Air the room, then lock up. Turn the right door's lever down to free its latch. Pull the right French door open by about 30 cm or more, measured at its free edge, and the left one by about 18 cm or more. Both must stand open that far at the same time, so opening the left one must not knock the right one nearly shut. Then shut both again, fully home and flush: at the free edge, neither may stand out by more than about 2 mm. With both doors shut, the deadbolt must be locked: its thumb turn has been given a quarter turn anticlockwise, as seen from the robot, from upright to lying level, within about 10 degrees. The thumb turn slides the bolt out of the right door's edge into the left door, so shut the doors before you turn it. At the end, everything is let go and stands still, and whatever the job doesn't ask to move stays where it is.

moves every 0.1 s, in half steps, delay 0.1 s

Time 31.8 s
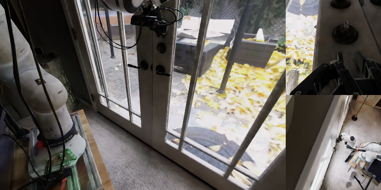C536 R524551458536583543424499565031e418476349

R518504513
R508506504
R500508494
R485528478
R469548463
R465574464
R463586469499496498500
R474578482
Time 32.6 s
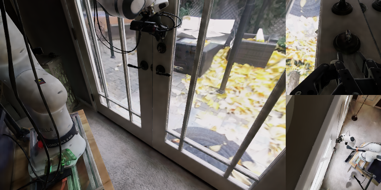C536 R522559455536583542424500565031e419476349

R485568495
R493548505
R497534510
R495520508500494500469
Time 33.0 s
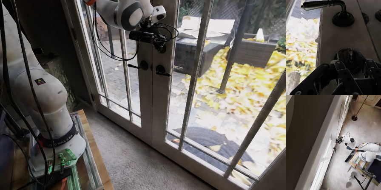C536 R521567454537583542424500565031e420477350

R494512507500494500469
R491504505500496500473
R493502503500496500483
R499502498500496500490
